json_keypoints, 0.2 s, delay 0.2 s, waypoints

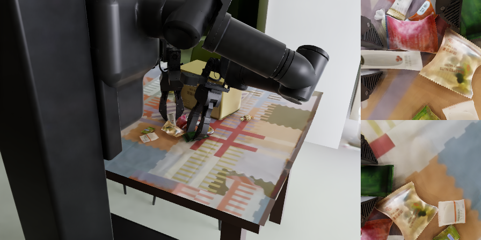R 241 -134 15, -27 21 -94, 62 79 0, 48. L 321 0 12, 0 0 -100, -55 84 0, 35. Camera -726 -599 656, 77 41 -48, 47 -88 0
{"right": {"points": [272.8, -159.7, 127.5, 219.9, -160.8, 14.6, 261.6, -107.5, 14.8]}, "left": {"points": [320.7, 0.0, 131.8, 306.3, 22.8, 11.7, 336.2, -23.2, 11.9]}}

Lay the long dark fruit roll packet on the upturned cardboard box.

{"right": {"points": [271.7, -160.2, 127.6, 223.1, -156.7, 14.6, 257.3, -113.6, 14.6]}, "left": {"points": [321.0, -0.3, 132.7, 310.2, 16.1, 12.8, 331.3, -16.7, 12.7]}}
